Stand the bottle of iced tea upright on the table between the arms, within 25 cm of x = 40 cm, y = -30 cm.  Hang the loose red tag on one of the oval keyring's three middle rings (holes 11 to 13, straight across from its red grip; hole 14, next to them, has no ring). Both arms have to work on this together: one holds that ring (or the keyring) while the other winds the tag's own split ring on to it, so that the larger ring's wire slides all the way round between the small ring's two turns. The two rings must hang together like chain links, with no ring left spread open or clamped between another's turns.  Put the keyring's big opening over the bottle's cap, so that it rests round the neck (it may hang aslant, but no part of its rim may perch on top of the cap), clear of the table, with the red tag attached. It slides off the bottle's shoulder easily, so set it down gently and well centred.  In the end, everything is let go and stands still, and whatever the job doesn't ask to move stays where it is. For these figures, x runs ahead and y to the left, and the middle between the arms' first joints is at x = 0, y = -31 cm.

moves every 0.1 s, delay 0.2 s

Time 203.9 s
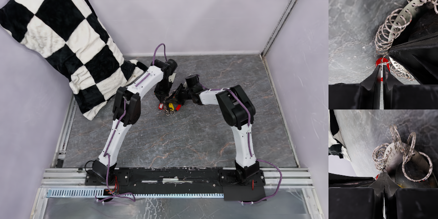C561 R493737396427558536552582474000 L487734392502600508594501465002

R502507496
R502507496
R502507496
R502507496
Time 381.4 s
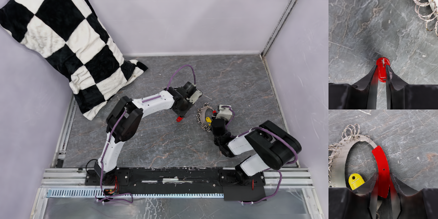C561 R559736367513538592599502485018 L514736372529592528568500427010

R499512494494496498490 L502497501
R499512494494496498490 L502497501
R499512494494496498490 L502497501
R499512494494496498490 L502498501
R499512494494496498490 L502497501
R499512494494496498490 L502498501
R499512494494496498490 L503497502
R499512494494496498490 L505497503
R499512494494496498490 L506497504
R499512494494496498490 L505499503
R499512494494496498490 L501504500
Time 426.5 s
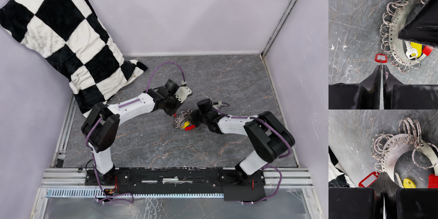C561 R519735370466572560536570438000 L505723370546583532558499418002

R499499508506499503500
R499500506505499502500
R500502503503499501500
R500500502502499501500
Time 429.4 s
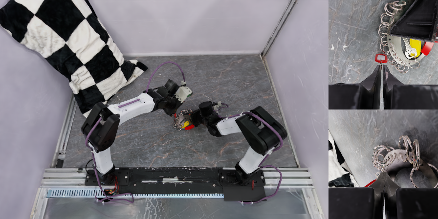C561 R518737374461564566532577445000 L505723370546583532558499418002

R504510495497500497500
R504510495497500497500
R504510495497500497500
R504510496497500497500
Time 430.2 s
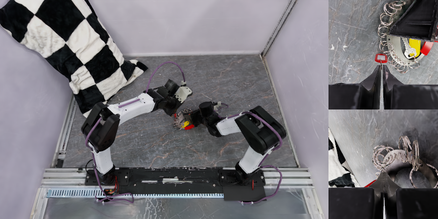C561 R518737374461563567531578445000 L505723370546583532558499418002

R504508496497501497500
R504507496497501498500
R503507496498500498500
R504507497498501498500
R503507496498500498500
R503507497498500498500
R503507497498501498500
R503507497498501498500
R503507496498500498500
R504507497498501498500
R504507497498501498500
R504507497498501498500 L498500502
R504507497498501498500 L496500503500502501499
R504507497498501498500 L492501507499504501499
R504507497498501498500 L490502510499507502499
R504507497498501498500 L490503513497508503499
R504507497498501498500 L492505514497509504499
R504507497498501498500 L499507509496510505499
R504507497498501498500 L504509505495510506499
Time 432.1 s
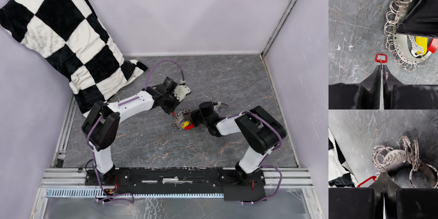C561 R518737374461563567531578445000 L502723373546584530555500416002

R504507497498501498500 L508510502493509507499
R504507497498501498500 L509511501492508508499
R504507497498501498500 L509512498490507509499
R504507497498501498500 L508513496489507510499
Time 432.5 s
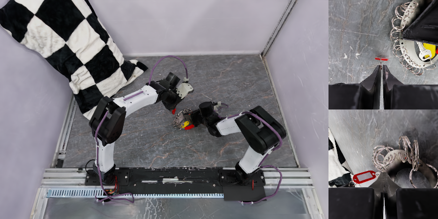C561 R518737374461563567531578445000 L504725378543587525549501413002

R504507497498501498500 L508514494487507510499
R504507497498501498500 L507514492485507510499
R504507497498501498500 L501511489487505508499
R504507497498501498500 L499511487487504507499
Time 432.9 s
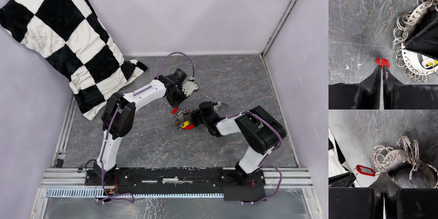C561 R518737374461563567531578445000 L509728381537591518545499411002

R504507497498501498500 L497510486488504506499
R504507497498501498500 L501508489489504505499
R504507497498501498500 L502509490490503504499
R504507497498501498500 L501510489489503505499
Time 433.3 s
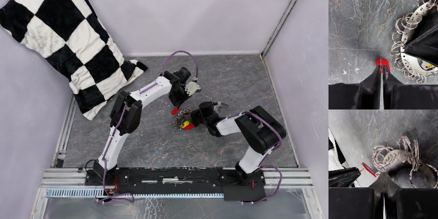C561 R518737374461563567531578445000 L510731381532594509543494410002

R504507497498501498500 L501508489490503504499
R504507497498501498500 L501507489491503503499
R504507497498501498500 L500507487491503503499
R504507497498501498500 L499504487492502502499
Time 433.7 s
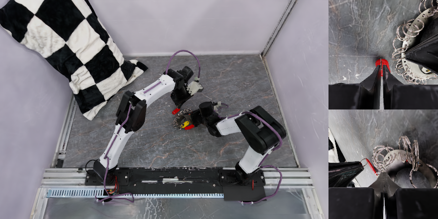C561 R518737374461563567531578445000 L511733382529596504543491410002

R504507497498501498500 L500503489494502501499
R504507497498501498500 L499502489494502501499
R504507497498501498500 L499502490495502501499
R504507497498501498500 L499502490495502501499
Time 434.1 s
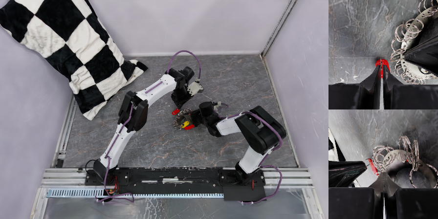C561 R518737374461563567531578445000 L511734381528596501543489410002

R504507497498501498500 L499502490495502501499
R504507497498501498500 L500502492496502500499
R504507497498501498500 L500501495497502500499
R504507497498501498500 L500500497
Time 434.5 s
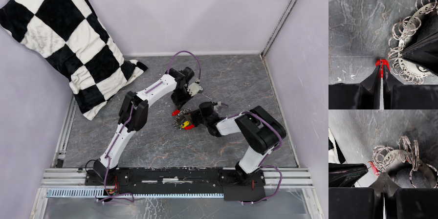C561 R518737374461563567531578445000 L511734380527596498542487410002

R504507497498501498500
R504507497498501498500
R504507497498501498500
R504507497498501498500
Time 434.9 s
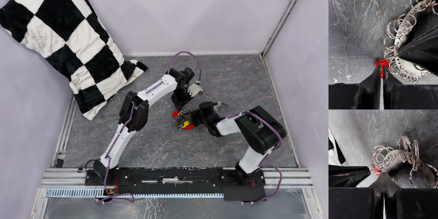C561 R518737374461563567531578445000 L511734379527596496541484410002

R504507497498501498500
R504507497498501498500 L500501501500498500499
R504507497498501498500 L501501501498497500499
R504507497498501498500 L501502501496495500499
R504507497498501498500 L501503501493493500499
R504507497498501498500 L500504499491491500499
R504507497498501498500 L499504497490491500499
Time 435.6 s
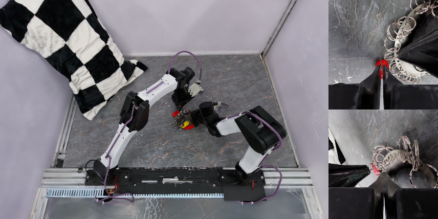C561 R518737374461563567531578445000 L512735379528596495541484410002

R504507497498501498500 L497503497490491500499
R504507497498501498500 L495503496490491500499
R504507497498501498500 L495503496492493501499
R504507497498501498500 L495503496494495501499
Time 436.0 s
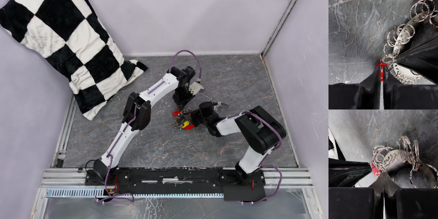C561 R518737374461563567531578445000 L514735380529595491545478414002

R504507497498501498500 L495503496495496502499
R504507497498501498500 L495503496496497501499
R504507497498501498500 L495503496496497501499
R504507497498501498500 L495503496496497501499
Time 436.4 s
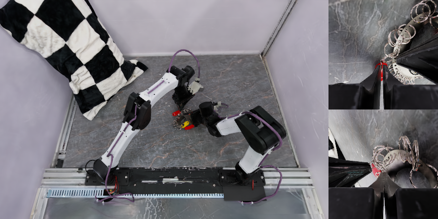C561 R518737374461563567531578445000 L514735380530595490548476415002

R503507497498501498500 L496503496497498501499
R504507497498501498500 L497503496498499501499
R504507497498501498500 L498503497
R504507497498501498500 L499503497
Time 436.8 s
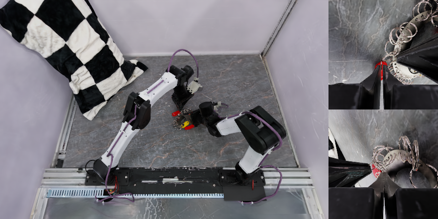C561 R518737374461563567531578445000 L513735379530595488550474417002

R504507497498501498500 L498503498
R504507497498501498500 L498502499
R504507497498501498500 L498503499
R504507497498501498500 L498502499
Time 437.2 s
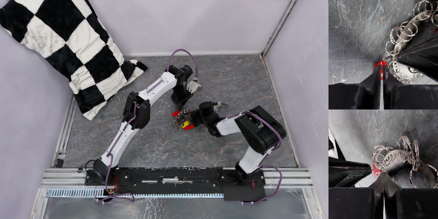C561 R518737374461563567531578445000 L513735379531594487551472419002

R504507497498501498500 L498502499
R504507497498501498500 L498502499
R504507497498501498500 L498502499
R504507497498501498500 L498502499
R504507497498501498500 L498502499
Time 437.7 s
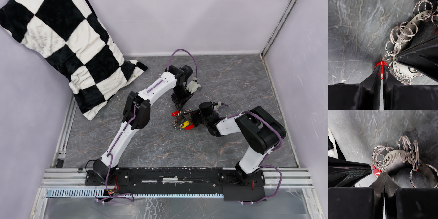C561 R518737374461563567531578445000 L513735379531594487551472419002

R504507497498501498500 L498503499
R503506497498501498500 L497502500
R503505498498501498500 L496502501502501502499
R502502499498501498500 L493501503504501502499
R502499500498501498500 L490499505507501502499
R502494499496501497500 L486494507511501501499
R503489499495501496500 L485488510515501499499
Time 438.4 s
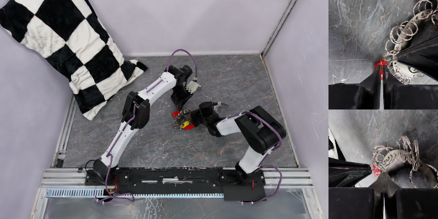C561 R518737374461563567531578445000 L512735379531594487551472419002

R505485495491501494500 L482479513520500496499
R506481492488501493500 L483470519526500493499
R506477489483501491500 L481464523530499489499
R506474488481500490500 L481458528533499485499
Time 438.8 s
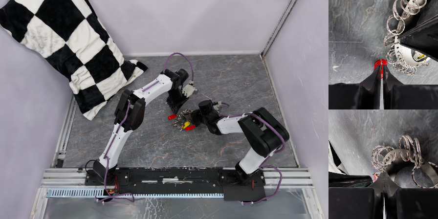C561 R520737372465570562535572440000 L505735373529595489551475418002

R505471487480500490500 L480455531533499482499
R504468488482501492500 L483456533533499481499
R499467495489501497500 L492462534528500484499
R496466500491501498500 L498468532524501487499
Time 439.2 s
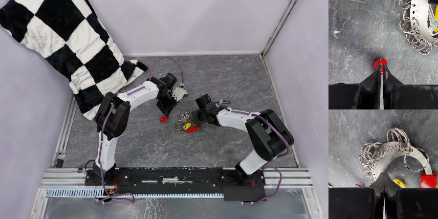C561 R524737365478588541545547424000 L494731370535594504552484416002

R495467501490502498500 L502471530522501488499
R493467503489502497500 L504474525518501490499
R492470504490502498500 L505473523516501492499
R491473505493502500500 L510470526515502492499
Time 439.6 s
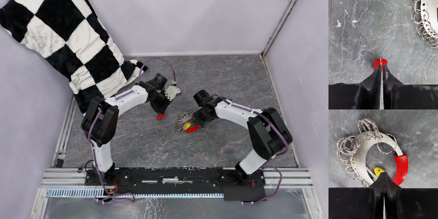C561 R529735359490597522550523417000 L489729372542590516552491415002

R491476506495503501500 L511472524514502493499
R489476509497503502500 L509473522512501493499
R487475511498503503500 L509473521512501493499
R485476514500503504500 L509475520511501494499
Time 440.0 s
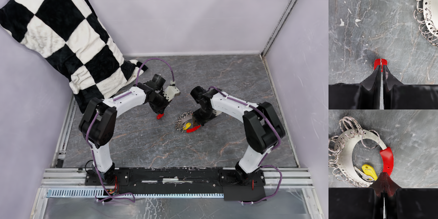C561 R531733354501600505552504415000 L489728373543588519551493414002

R485477515501503505500 L508480516509501495499
R484478515502504505500 L506487511505501497499
R483479518505504507500 L504494506
R481480520507504508500 L501498502
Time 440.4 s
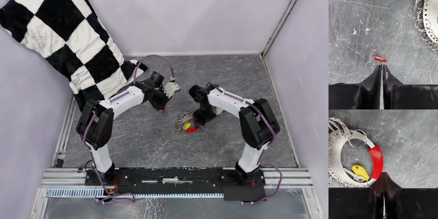C561 R533732352507600494552491415000 L491723377547584526550498414002

R480481522509504509500
R479481524510504510500 L499503498
R478482525511504510500 L499503498
R478482526511504511500 L499503498
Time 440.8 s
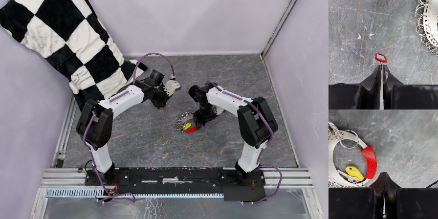C561 R534731350510599489551485416000 L491721378549583527550499413002

R479483524511503510500 L499503498
R483487518509503509500 L499503498
R488491512507502506500 L499503498
R493493507505501504500 L499503498
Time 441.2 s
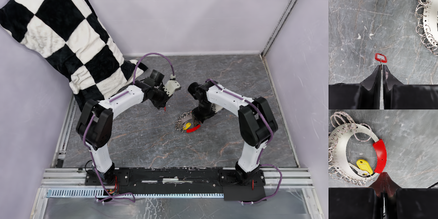C561 R531729354506600494550492414000 L491721378549583527550499413002

R496495504503500502500 L499503498
R499497502 L499503498
L499503498
L499503499
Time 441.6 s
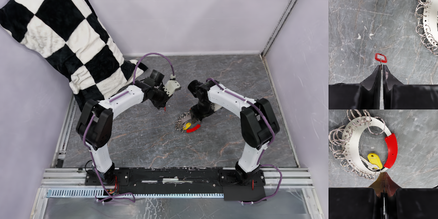C561 R528727357501600498549498413000 L491721378549583527550499413002

L499503499
L499502499
L500502499
hold
hold
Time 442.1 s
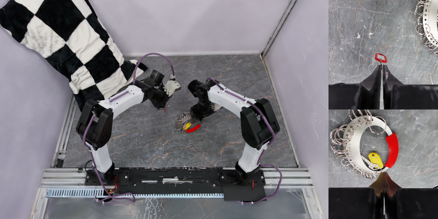C561 R528727357501600499549499413000 L491721378548583527550499413002

hold
R503503498499499500532
R504506497499499500532
R508511495499498500527
R512516494499497500500
R515521491499497499500
R514522492499497499500
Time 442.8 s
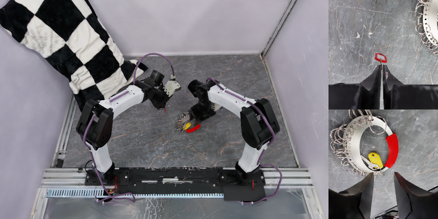C561 R528727356501600499550499414032 L491722378548584526550499413002

R511517495
R508515497
R507515499
R507515497
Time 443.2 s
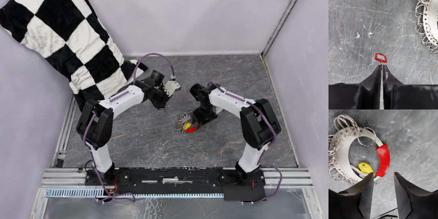C561 R531732354501600498553497415032 L491722378548584526550499413002

R507515497
R506516496
R506517497
R507518496
